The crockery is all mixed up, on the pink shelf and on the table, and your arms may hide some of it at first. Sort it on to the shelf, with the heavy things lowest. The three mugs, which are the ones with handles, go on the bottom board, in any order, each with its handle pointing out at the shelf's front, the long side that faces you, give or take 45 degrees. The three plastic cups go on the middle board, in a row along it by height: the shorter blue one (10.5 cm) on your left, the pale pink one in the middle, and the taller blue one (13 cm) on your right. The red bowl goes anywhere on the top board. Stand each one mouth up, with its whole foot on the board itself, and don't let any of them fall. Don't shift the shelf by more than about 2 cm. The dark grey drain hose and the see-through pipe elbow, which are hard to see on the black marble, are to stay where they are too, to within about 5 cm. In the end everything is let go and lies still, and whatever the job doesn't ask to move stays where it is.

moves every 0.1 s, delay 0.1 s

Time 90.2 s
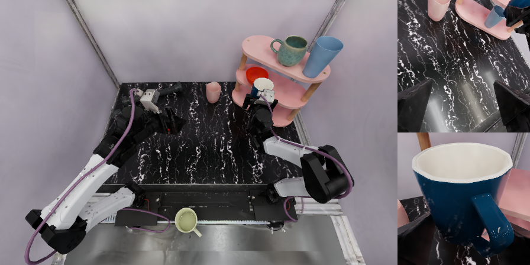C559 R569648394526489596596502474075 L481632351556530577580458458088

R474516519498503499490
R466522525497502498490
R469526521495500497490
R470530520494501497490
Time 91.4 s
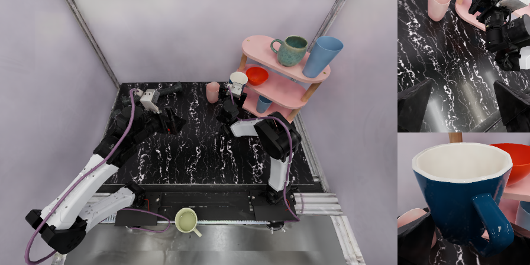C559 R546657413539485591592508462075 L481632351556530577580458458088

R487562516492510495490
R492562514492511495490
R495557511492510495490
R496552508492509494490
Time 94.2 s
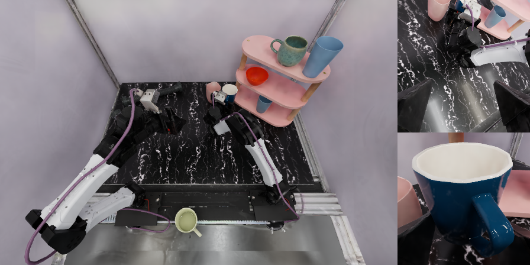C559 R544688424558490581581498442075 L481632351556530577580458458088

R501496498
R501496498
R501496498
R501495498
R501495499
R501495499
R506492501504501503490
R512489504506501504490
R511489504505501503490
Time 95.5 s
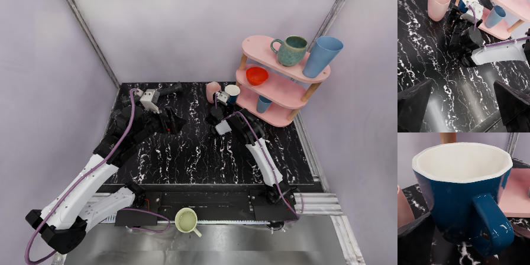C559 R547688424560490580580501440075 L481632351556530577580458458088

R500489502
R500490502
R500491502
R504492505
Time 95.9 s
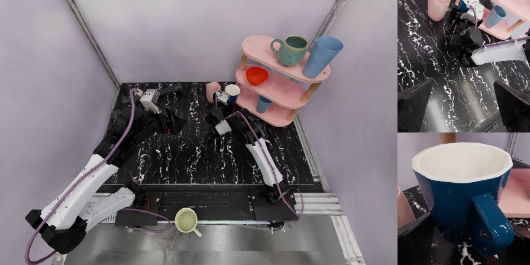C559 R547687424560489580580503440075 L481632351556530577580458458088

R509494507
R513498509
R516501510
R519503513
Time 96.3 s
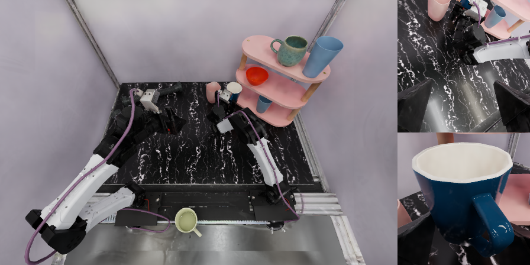C559 R550685426560487579580505440075 L481632351556530577580458458088

R522504515
R525504518
R528504520
R519504515
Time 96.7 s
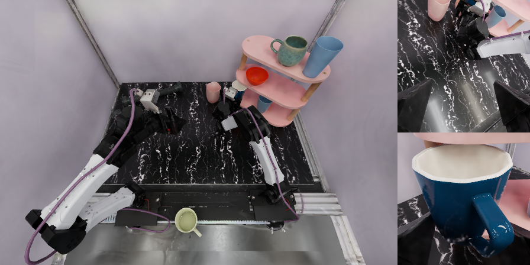C559 R558685430560487579580504440075 L481632351556530577580458458088

R514505513
R510506512
R505505509
R504510508
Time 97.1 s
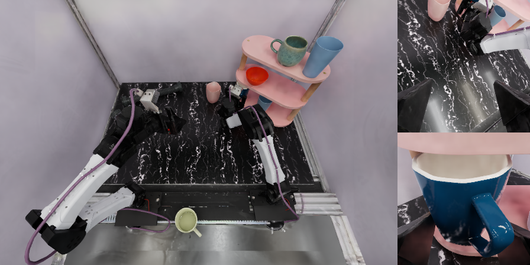C559 R564685434560488579580503440075 L481632351556530577580458458088

R505514506
R503515505
R502519504499500500490
R500522503498501499490
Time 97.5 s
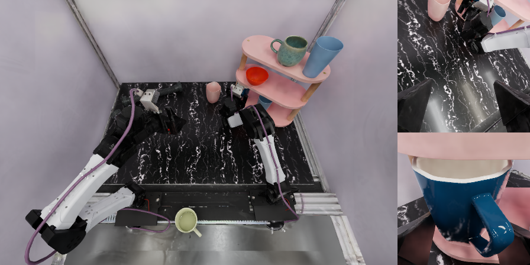C559 R565685436559488580581503441075 L481632351556530577580458458088

R500525503497501499490
R500528503496501499490
R500531502496501498490
R501531502495501498490
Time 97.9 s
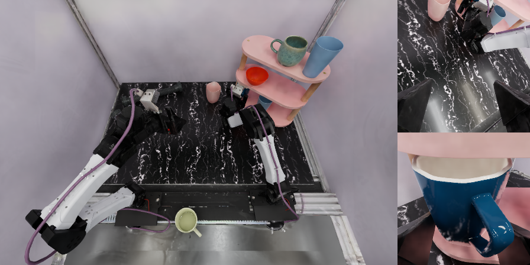C559 R565686436558488580581503441075 L481632351556530577580458458088

R500529502496501498490
R500525502496501499490
R500523502497501499490
R500522502497501499490
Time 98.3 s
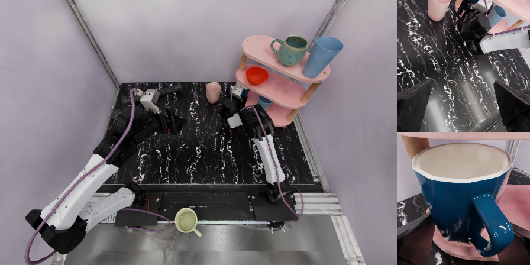C559 R565688436558488580581502441075 L481632351556530577580458458088

R500522502497501499490
R501521501497501499490
R501516500
R501508499
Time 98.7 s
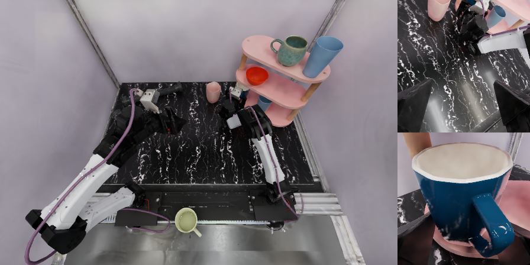C559 R565692436558489580581501441075 L481632351556530577580458458088

R502508499
R502508498
R502508498
R502507498
R502507498
R502507498
R502507498
R502507498
R502507498
R501507498497501499514
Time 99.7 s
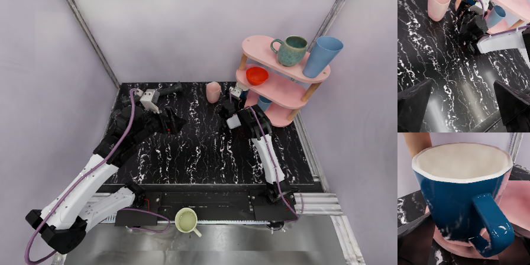C559 R565692437558488580581502441075 L481632351556530577580458458088

R502507499498500499513
R501506499498500499512
R501502499
R499497500
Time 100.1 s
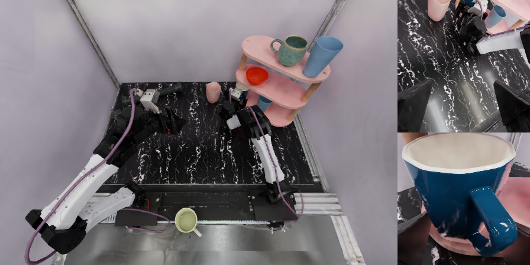C559 R566694436559490580581500441087 L481632351556530577580458458088

R499495500
R499495500
R499495500
R498494500
R498494501
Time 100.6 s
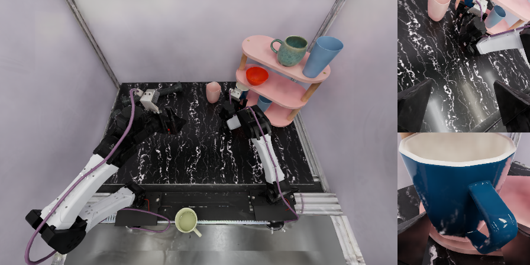C559 R566695436559490580581499441087 L481632351556530577580458458088

R498493501
R498494501
R498494501
R498494501
R499494501
R494493496
R490491491
R486490485
R484487481
R480483478
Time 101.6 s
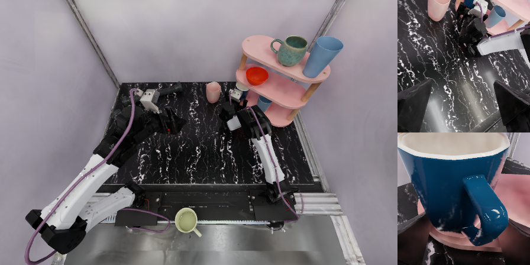C559 R565695434559491581581498441087 L481632351556530577580458458088

R480482475501501501500
R487473470500500502500
R494465466498500504500
R500452459497499505500
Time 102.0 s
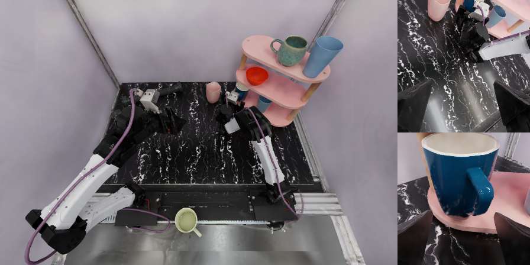C559 R560691426556491582582497443087 L481632351556530577580458458088

R503443457496498507500
R504443454494496507500
R504449453491495506500
R508457454489494505500
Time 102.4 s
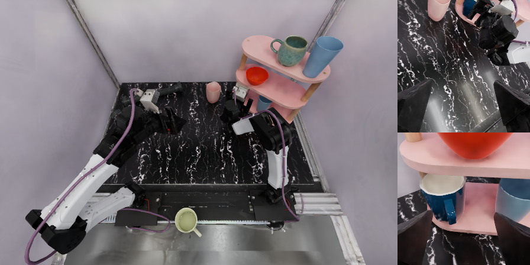C559 R562669413555495584584503446087 L481632351556530577580458458088

R511464455487493503500
R516470458486491500500
R520472460486490499500
R528474463487489497500
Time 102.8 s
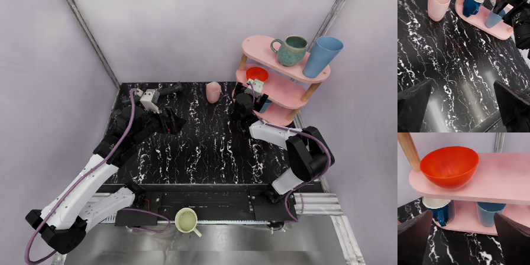C559 R567648399549500587587508451087 L481632351556530577580458458088

R534475467487489496500
R542478471489488495500
R543479476490487494500
R543480480492485493500
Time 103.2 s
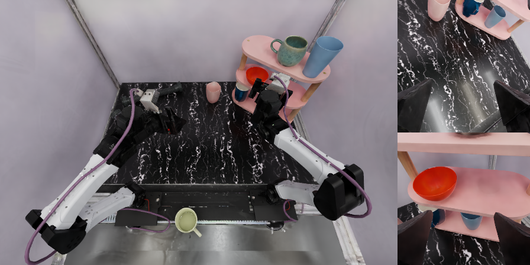C559 R580631388542502591591509458087 L481632351556530577580458458088

R542478484493483492500
R540473487495481493500
R538467489497478493500
R533465491498476494500
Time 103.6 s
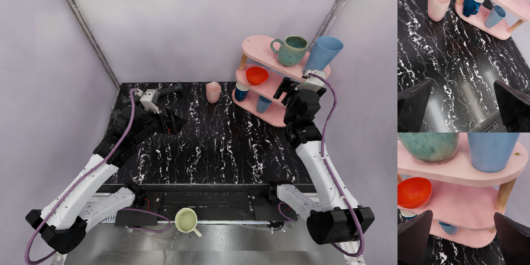C559 R600621380535501594593505465087 L481632351556530577580458458088

R528468493498474495500
R517475500497473496500
R510481506497474498500
R501491517497478499500
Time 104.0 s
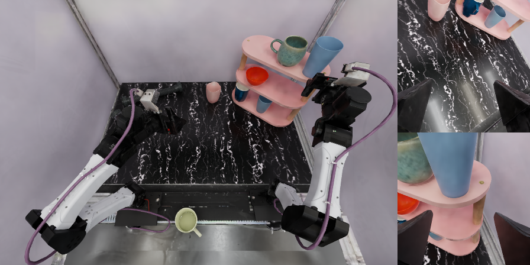C559 R614610374525497597597502475087 L481632351556530577580458458088

R497497521497483500500
R496500519498488500500
R499498518499493499500
R502496516500497499500
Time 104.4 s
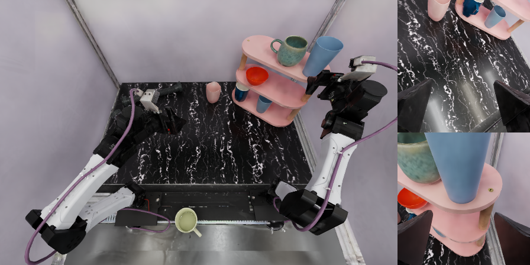C559 R614608378507500600600503493087 L481632351556530577580458458088

R504494516
R505495517
R505495518
R504494519
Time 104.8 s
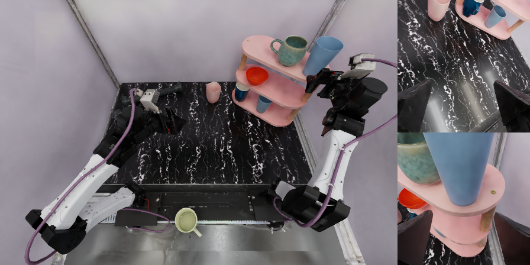C559 R614609380506501600600504494087 L481632351556530577580458458088

R505493516502500498500
R506492513503501497500
R506492510503501497500
R506492509503501497500
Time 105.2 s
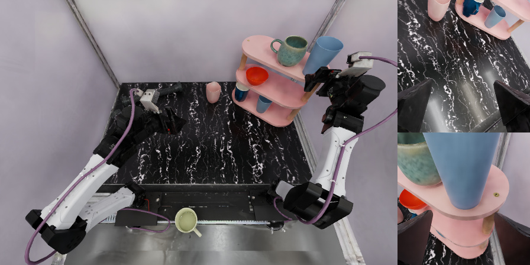C559 R614609382504502600600504496087 L481632351556530577580458458088

R505494509502501498500
R505494509
R505495508
R504495505
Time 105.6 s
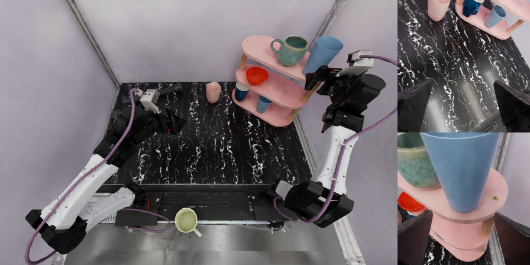C559 R615608384504501600600503496087 L481632351556530577580458458088

R502496502
R500497500
hold
hold
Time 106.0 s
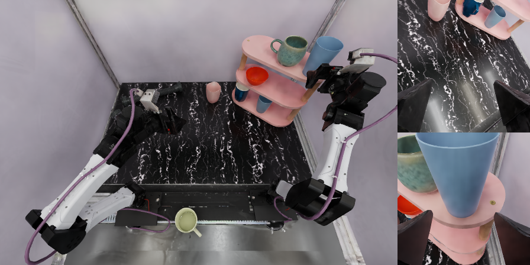C559 R615607385505499600600502495087 L481632351556530577580458458088

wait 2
R501503509
R501504518
R502505526
R504507529
R505504520
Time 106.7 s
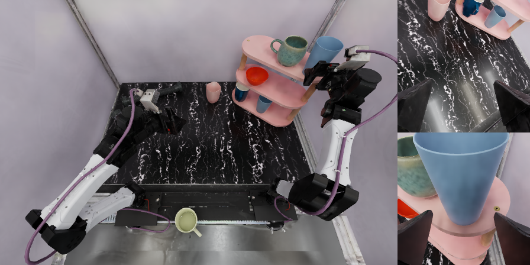C559 R615608390504500600600502496087 L481632351556530577580458458088

R504500517
R503497514
R502496515
R503499512
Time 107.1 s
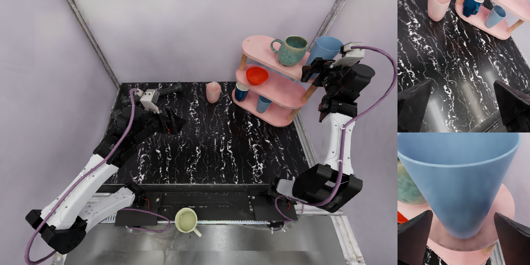C559 R615610396504501600600502496087 L481632351556530577580458458088

R503501507
R502500503
R501497501
R501498501
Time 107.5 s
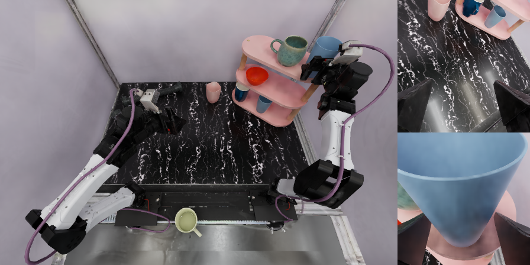C559 R616610398505501600600502495087 L481632351556530577580458458088

hold
hold
hold
hold
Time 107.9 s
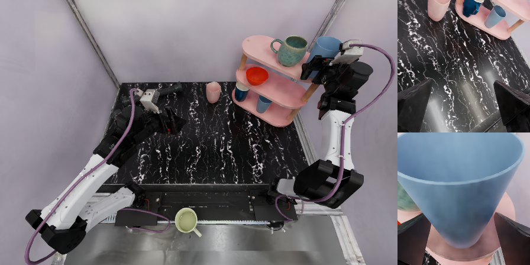C559 R616609398505500600600502495087 L481632351556530577580458458088

R500501500500500500461
R500500500500500500461
R500500500500500500471
R500500500500500500481
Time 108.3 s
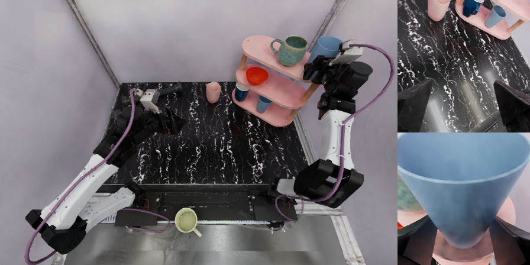C559 R616610399505500600600502495068 L481632351556530577580458458088

R500500499500500500480
R500500500500500500480
R500492499
R499484499
R499484499
R499487499
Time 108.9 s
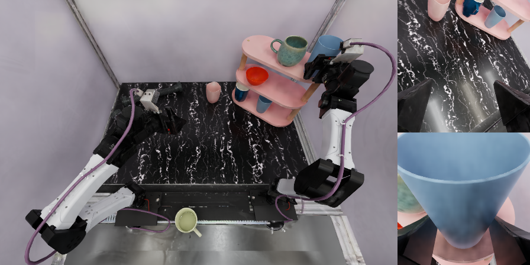C559 R616608399505500600600502495068 L481632351556530577580458458088

R499496498
R499501499
hold
hold
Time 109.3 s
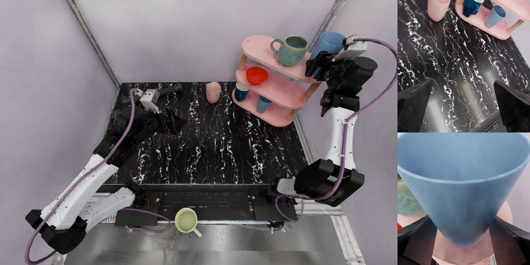C559 R616606399505500600600502495068 L481632351556530577580458458088

hold
R500498499
R500497499
R500498499
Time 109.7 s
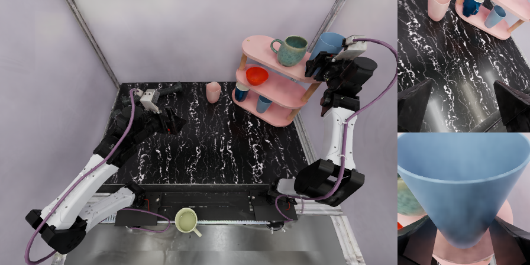C559 R616606399505500600600502495068 L481632351556530577580458458088

R500498500
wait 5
R495496491
R490492482501502500490
R483490470500503500490
R477488459501505500490
R478493459500505500490
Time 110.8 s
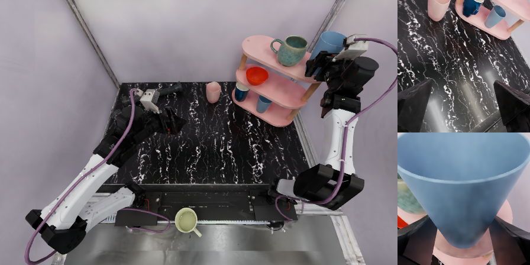C559 R614603395506499600600501494068 L481632351556530577580458458088

R479507460498507501490
R482521465496508502490
R489529477494507503490
R491537481494509503490
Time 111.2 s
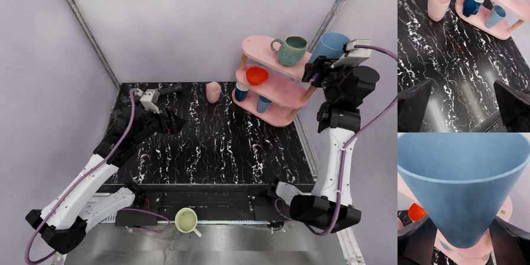C559 R605598382510494599600500490068 L481632351556530577580458458088

R493539483495511503490
R491551487495511503490
R493552489497512502490
R499545492499513501490
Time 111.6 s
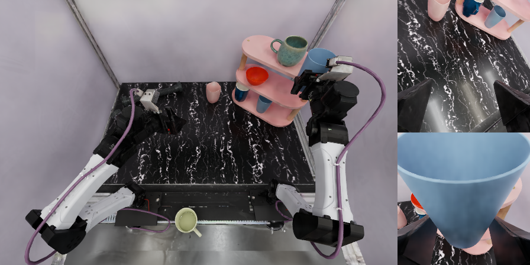C559 R599609376515499599599501485068 L481632351556530577580458458088

R501543496501513501490
R501541497502513501490
R501538497503512500490
R500539497504512500490
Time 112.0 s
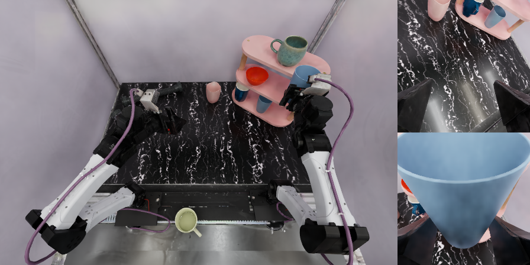C559 R596624375523503597597500477068 L481632351556530577580458458088

R500538497505512501490
R497539497505512501490
R495538498504511501490
R497527498505510501490
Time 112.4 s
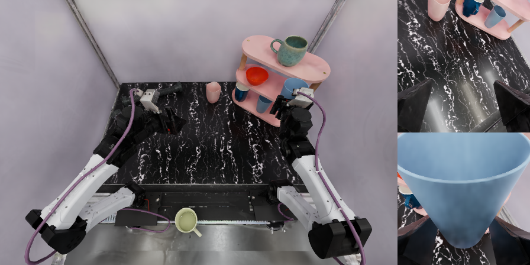C559 R593638374529503596596499471068 L481632351556530577580458458088

R500523500505509501490
R502523502504509501490
R503519501503507501490
R506516505502505501490
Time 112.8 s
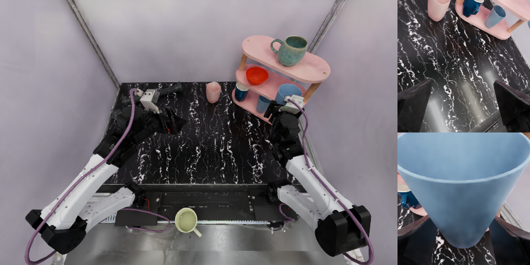C559 R591645375535501594594500465068 L481632351556530577580458458088

R510510507502504501490
R510508507501503501490
R511509507
R510508506
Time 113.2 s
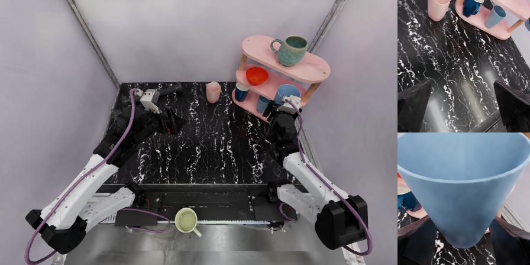C559 R592647377538500592592501462068 L481632351556530577580458458088

R509505507
R508504508
R507503508
R506501508
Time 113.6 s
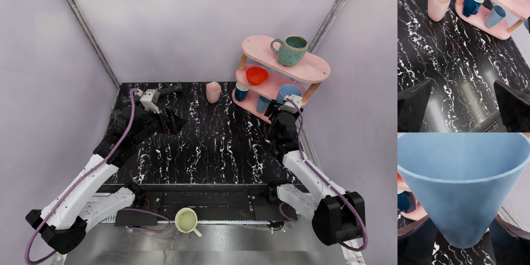C559 R595648378540501592592500460068 L481632351556530577580458458088

R504499506502498501490
R502497505503498501490
R501496503503498501490
R501497503
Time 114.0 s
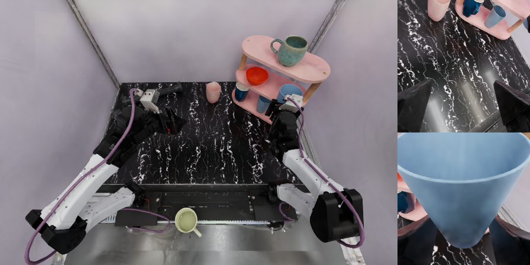C559 R596649380540501592592500460068 L481632351556530577580458458088

R501498502
R502499502
R502499501
hold
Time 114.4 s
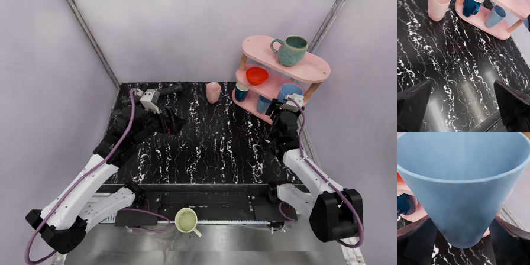C559 R596648380539500592592501461068 L481632351556530577580458458088

hold
hold
hold
hold
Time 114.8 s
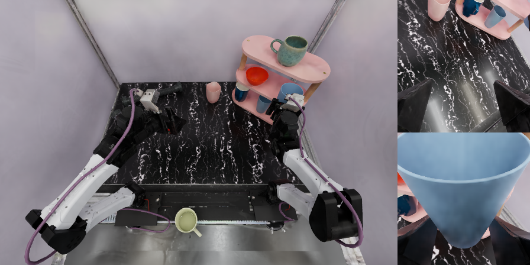C559 R596648380538499592592501462068 L481632351556530577580458458088

hold
R504502504
R508502509
R507502509
R503499506
R498493503
R498491502
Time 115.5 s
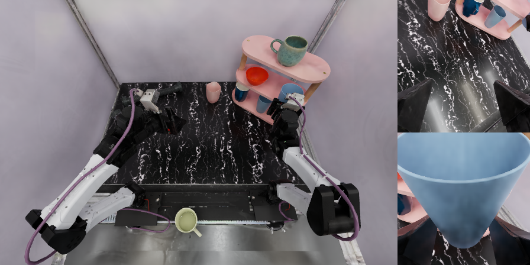C559 R599651382539502592592500461068 L481632351556530577580458458088

R499491501
R499492501
R499493501
R500495500
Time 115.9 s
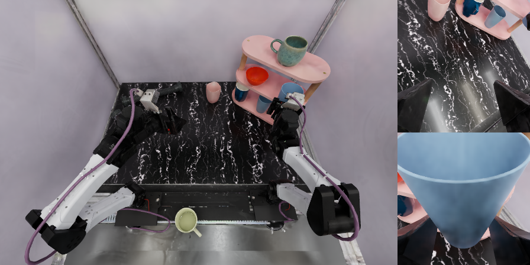C559 R598650383539501592592501461068 L481632351556530577580458458088

R503497504
R507499507
R510499511
R511502514
